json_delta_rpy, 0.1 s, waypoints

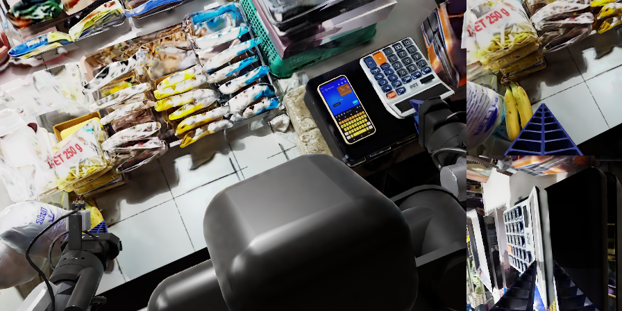R 209 -478 231, 65 -28 -71, -73 4 -69, 24. L 253 290 180, 56 -23 -79, -37 -93 0, 0. Camera 110 23 1158, 17 -7 -98, -40 -92 0

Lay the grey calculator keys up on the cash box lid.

{"right": {"position": {"x": 0.7, "y": -13.4, "z": -14.0}, "rotation": {"roll": 0.0, "pitch": -0.4, "yaw": -0.4}, "grip": 0.00}, "left": {"position": {"x": 0.9, "y": 0.2, "z": 0.2}, "rotation": {"roll": 0.2, "pitch": -0.4, "yaw": -0.7}}}
